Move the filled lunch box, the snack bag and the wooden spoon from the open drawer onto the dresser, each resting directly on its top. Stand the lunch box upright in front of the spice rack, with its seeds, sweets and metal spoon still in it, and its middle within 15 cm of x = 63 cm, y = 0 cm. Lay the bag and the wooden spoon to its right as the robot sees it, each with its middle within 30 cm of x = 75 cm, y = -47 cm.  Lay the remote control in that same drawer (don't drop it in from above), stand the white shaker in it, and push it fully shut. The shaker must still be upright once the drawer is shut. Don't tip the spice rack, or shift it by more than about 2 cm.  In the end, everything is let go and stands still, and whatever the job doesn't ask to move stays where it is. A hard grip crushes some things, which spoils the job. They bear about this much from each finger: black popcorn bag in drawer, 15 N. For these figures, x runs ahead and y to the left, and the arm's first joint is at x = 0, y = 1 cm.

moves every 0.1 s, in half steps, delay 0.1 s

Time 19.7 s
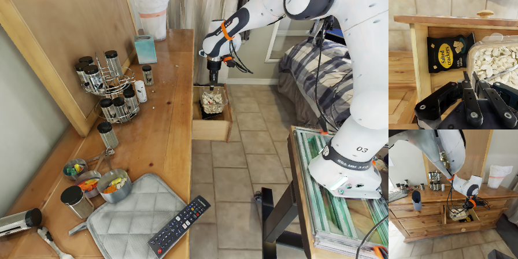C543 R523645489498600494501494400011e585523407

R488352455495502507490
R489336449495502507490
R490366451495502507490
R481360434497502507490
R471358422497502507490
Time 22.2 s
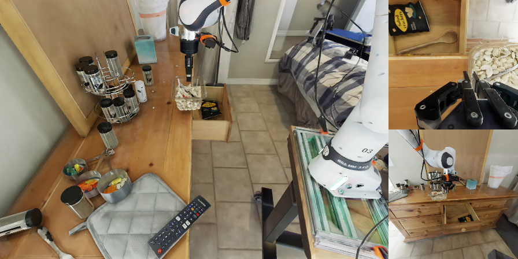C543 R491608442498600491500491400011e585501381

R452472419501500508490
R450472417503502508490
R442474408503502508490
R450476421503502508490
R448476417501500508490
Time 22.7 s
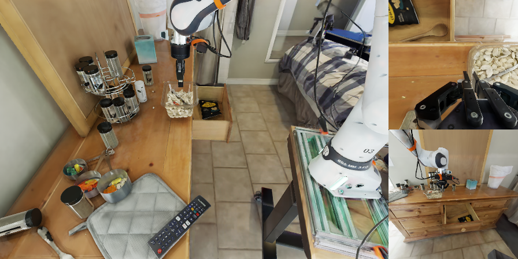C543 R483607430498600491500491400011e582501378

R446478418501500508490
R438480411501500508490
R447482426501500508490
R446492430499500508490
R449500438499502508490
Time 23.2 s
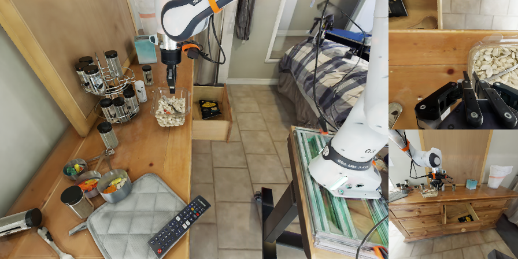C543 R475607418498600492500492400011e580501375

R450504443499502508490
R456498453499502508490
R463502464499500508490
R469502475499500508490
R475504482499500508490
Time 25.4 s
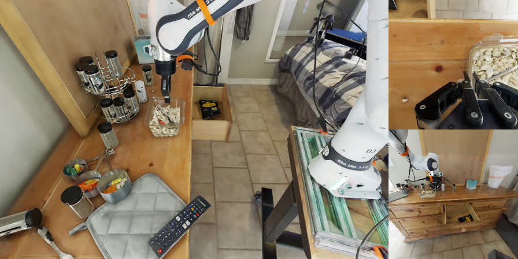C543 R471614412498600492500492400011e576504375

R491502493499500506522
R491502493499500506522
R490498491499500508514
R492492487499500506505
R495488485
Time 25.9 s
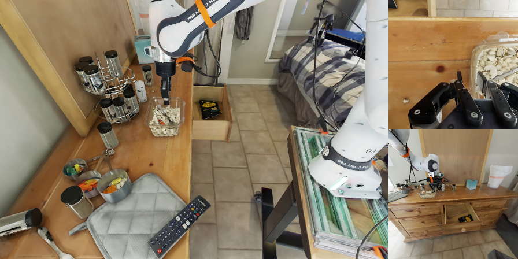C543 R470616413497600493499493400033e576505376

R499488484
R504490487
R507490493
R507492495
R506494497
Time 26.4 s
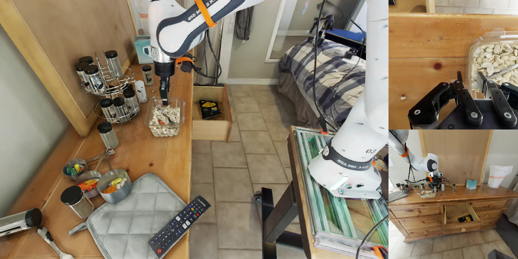C543 R469615411495600493500493400033e576504375

R504496497
R502480498
R500460498
R507432507498506500500
R519410515496512499500
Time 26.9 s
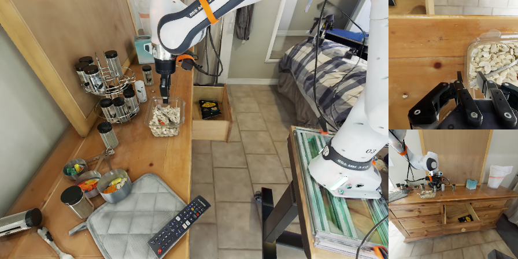C543 R469612411494600492499492400033e578502375

R540428534491526497500
R555454550489538498500
R565488560488548498500
R571512563487550496500
R573522563487552496500
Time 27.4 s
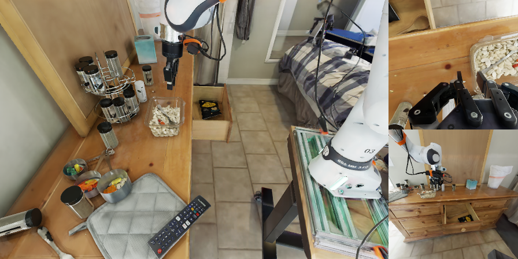C543 R476601418490599489481487403033e585498374

R567522562488552498500
R565518560488554500494
R563516560488554500494
R563514562490554500500
R563514562490554500500
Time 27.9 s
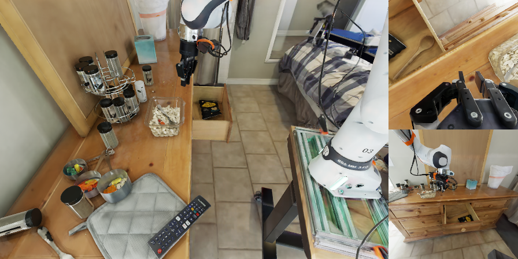C543 R489605430486598483450479416027e589496376

R561516563490554502500
R561516561488552502500
R561518563488552500500
R560520565488552500500
R556528566490550500500
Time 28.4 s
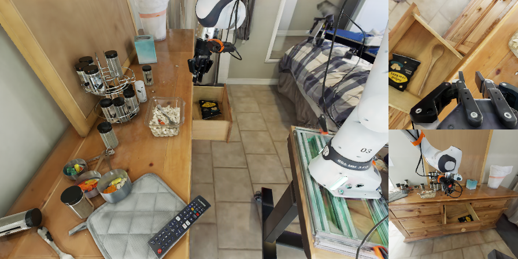C543 R502609442479596482426472439027e593496378

R552536566490548500500
R537534551492538499500
R527548550492532499500
R519562552494530499500
R518578560494530499500
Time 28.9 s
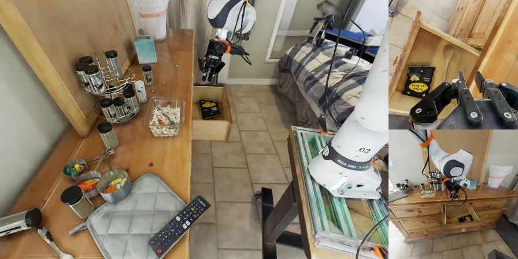C543 R512613452474595482413469462027e596496381

R510566549494522499500
R504574546496516499500
R495580545496510499500
R490590550498508498500
R485574545
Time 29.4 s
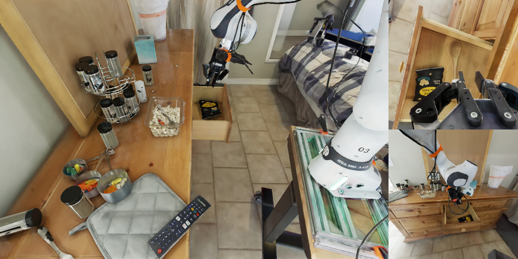C543 R517625459471594483409468475027e593500387

R482582548
R478586548
R476598551
R477582544
R473588545
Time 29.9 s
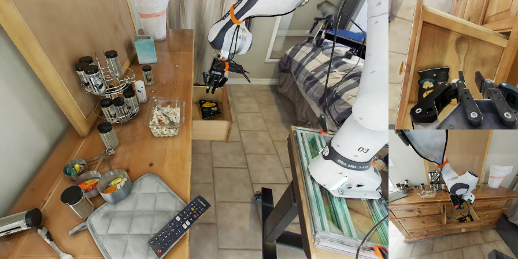C543 R518638463472594484408469478027e589507394

R469592544
R465602546
R468586538
R457590536
R448592531
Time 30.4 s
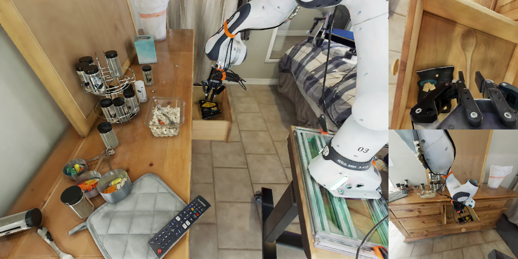C543 R517652468472595484407469478027e585516401

R440598530
R445584525
R443582524
R442574520
R442568518
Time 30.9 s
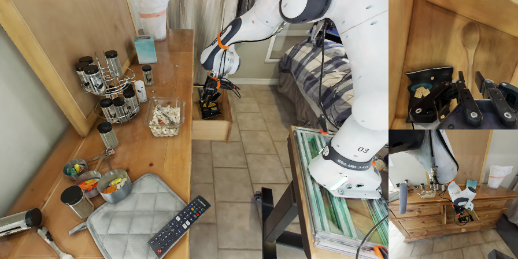C543 R511664470472594483408468478027e580526406

R446562515
R452556514
R458548513
R461544511
R465540510
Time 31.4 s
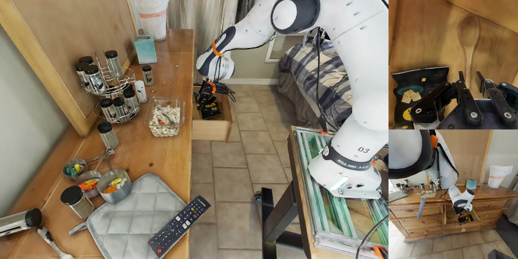C543 R506671471471594483408468477027e577533408

R467540508
R467540508
R467540508
R471536507
R475532506
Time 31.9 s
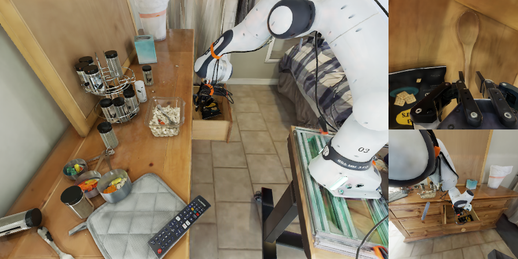C543 R504673471471594483408467477027e576537409

R479528506
R481526505
R483522505
R487514506
R493504509
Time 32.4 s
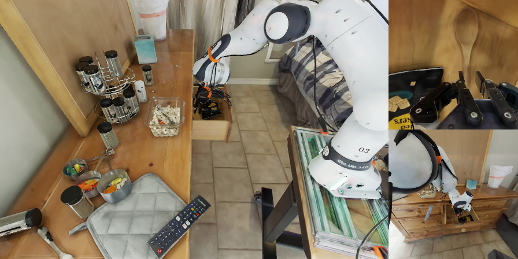C543 R501677471471594483408467477027e574540410

R501498508
R507494505
R508494501
R508496497
R507496493
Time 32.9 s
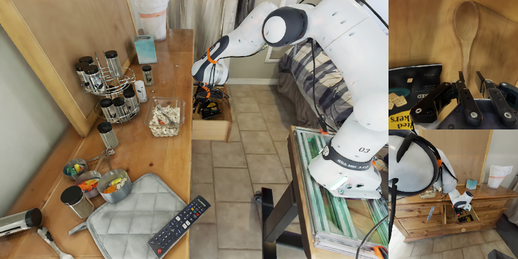C543 R500678473471594484408468477027e573542410

R505496493
R505496493
R503496495
R503494495
R504494497
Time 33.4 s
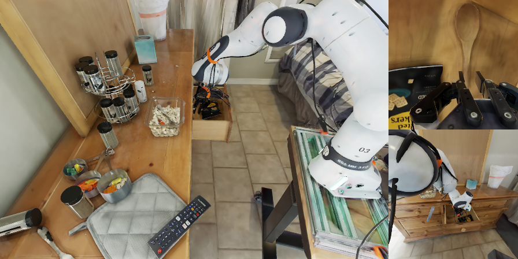C543 R500678472471594483408468476027e573542410

R504494497
R504494497
R504496497
R503498495
R503500495
R503500495
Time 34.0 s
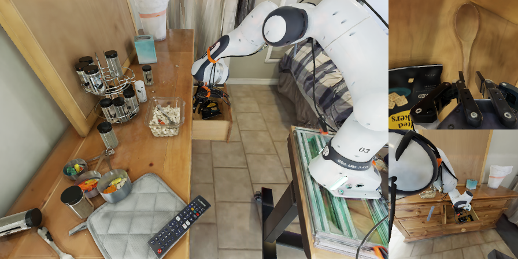C543 R500677472472594483408468476027e574542410

hold
hold
hold
hold
hold
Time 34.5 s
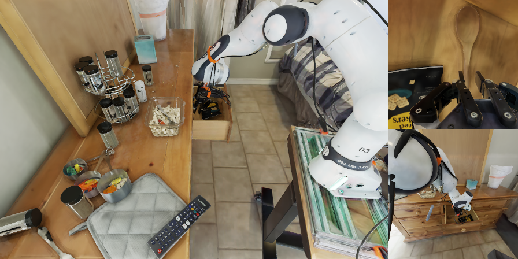C543 R501677472472594483408468476027e574541409

hold
R493520495500502500500
R488536490
R486538490500504500500
R482546491
R479550495500506502500
R478550500
R476546502
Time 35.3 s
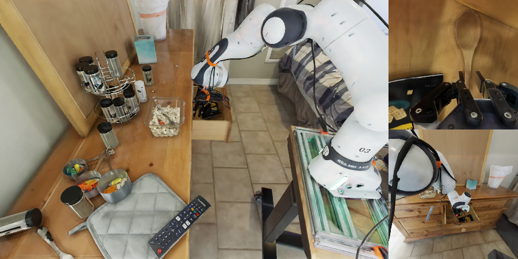C543 R501681468473595481407470477027e572543409

R475540506501504504500
R473534511501504504500
R474530513503504506500
R474528514503504506500
R476526514503504506500
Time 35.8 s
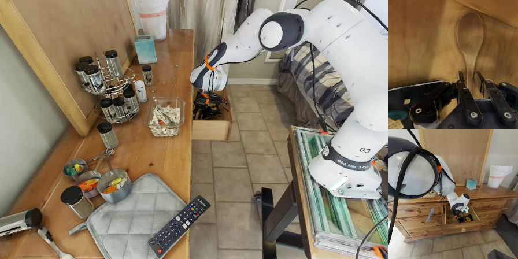C543 R500685467474595481407470478027e571545409

R476526512501504506500
R476524512501504506500
R474524513501504506500
R474524513501502506500
R474524513501502506500
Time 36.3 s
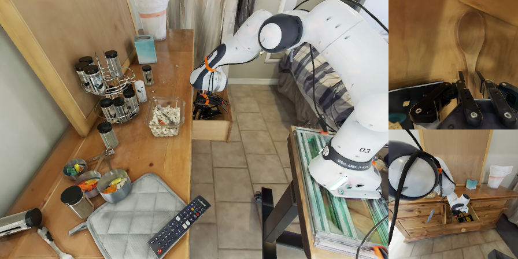C543 R500686467474595481407470478027e571546409

R476524512501502506500
R478524512501502506500
R478524512501502506500
R478524512501502506500
R478522512501502506500
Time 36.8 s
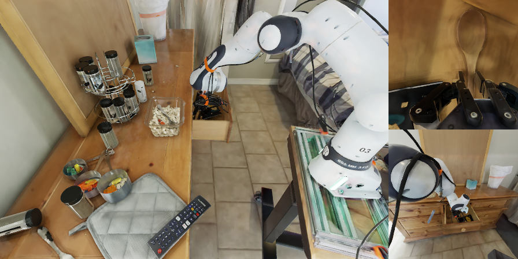C543 R500687467474595481407470478027e571547409

R478522512501502506500
R478520512501502506500
R478520512501502506500
R482518511501502506500
R486512511
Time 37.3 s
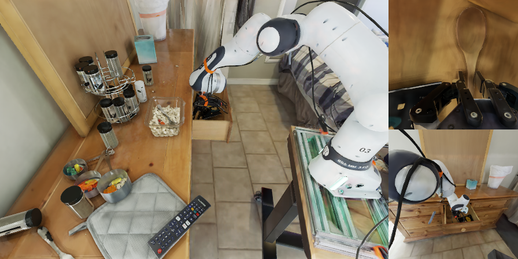C543 R498689467473595481407470478027e570549410

R491508508
R496508503
R502508500
R504508497
R506508497
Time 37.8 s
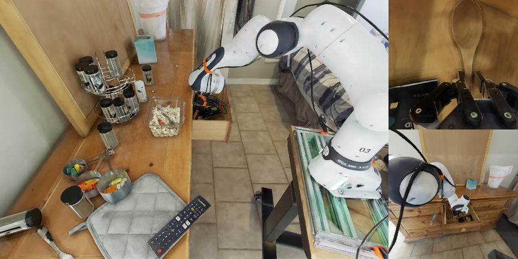C543 R496689469471594482408468480027e570551410

R506508497
R506508497
R506510497
R506512497
R506512497502500500473
R506512497502500500473
R505512495502498498475
R505504493500498498484
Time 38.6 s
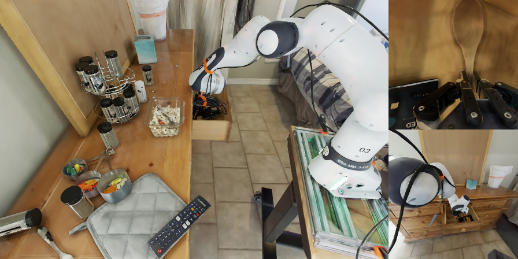C543 R496689469471594482407468480015e571551410

R505504493500498498486
R505504493500498498486
R505504493500498498486
R505504493
R505504493
R505504493
R505504493
R505504493
R505504493
R505504493
R505504493
R505504493
R505504493
R505504493
R505504493
R510484496
R514464498
R529436501
R543406501
R567370499
R589344489
R583368476497494496490
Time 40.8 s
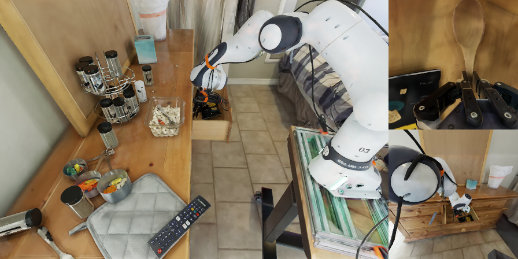C543 R499682472470594484408467481015e573546410

R588358467497498496490
R591350462
R577378461
R570362448497504496490
R564350437495508497490
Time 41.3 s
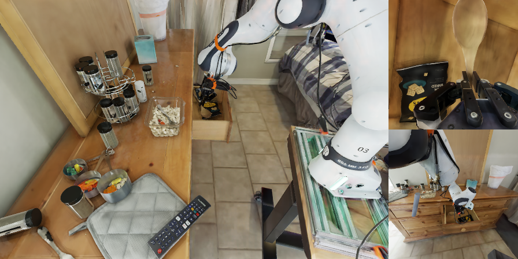C543 R508663473469594485408467481014e580528407

R555378438495508495490
R549364427495512495490
R543354420495516495490
R538382427495514495490
R537368419495516495490
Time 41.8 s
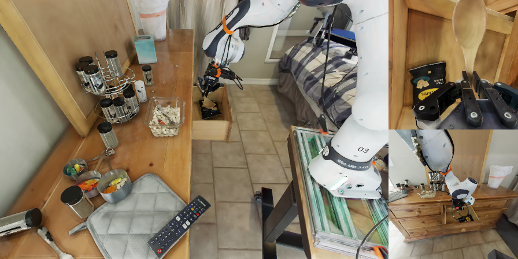C543 R511644468468594487407466487014e586513398

R536358415493518495490
R538386427493516495490
R516378424495516495490
R495376424495518495490
R468400432497514492490
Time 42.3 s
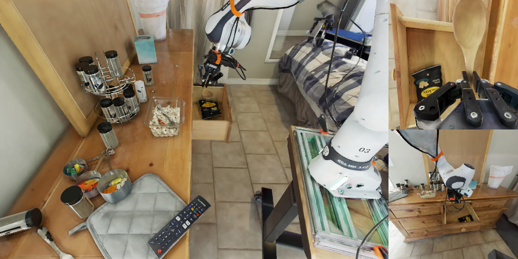C543 R509625461466593490406465497014e590502387

R452424441497510492490
R444450455497506492490
R464470469497504492490
R461484482497502492490
R450494492497500492490
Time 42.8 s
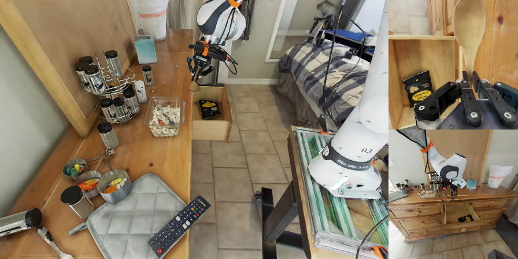C543 R496614454465593491406465503014e589499381

R434500495497500492490
R444502495497500492490
R439504496497498492490
R439504496499498492490
R437502496499498492490
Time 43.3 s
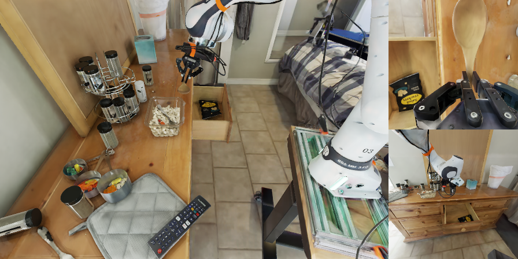C543 R484615454465593491406465503014e583504384

R451500496499500492490
R465510496497500492490
R479516497499500492490
R489518498499498492490
R493516497499498492490
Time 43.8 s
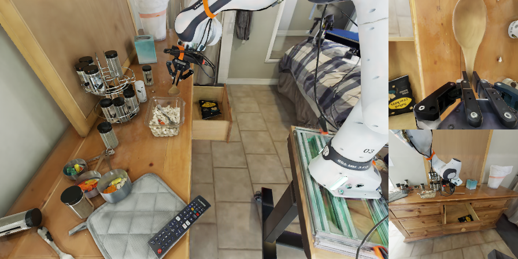C543 R474619454465593491406465503014e577510387

R499506494499500492490
R503504493499500492490
R509504492499500492490
R511506492501498492490
R513508492501498494490
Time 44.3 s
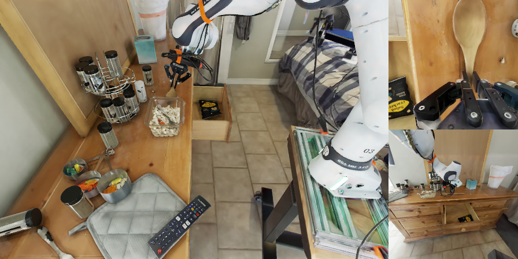C543 R471623454465593490406466504014e575513388

R513510492501500494490
R513506492501500494490
R513500494
R513496494
R513494494
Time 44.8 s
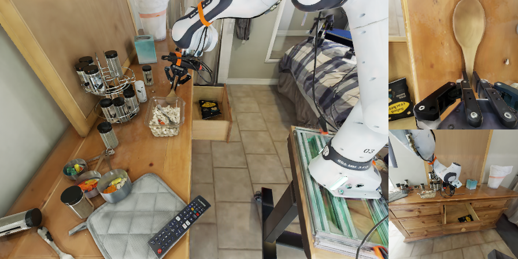C543 R471625454466593490406466504014e574514389

R511494494
R511494494
R511494494
R511494494
R511494494
R511494494
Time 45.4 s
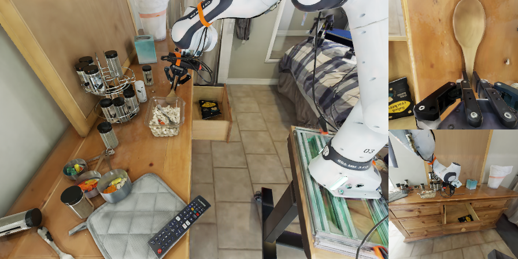C543 R472625454467594491406467504014e574514389

R511494494
R511494494
R509494494
R507494495
R506494497
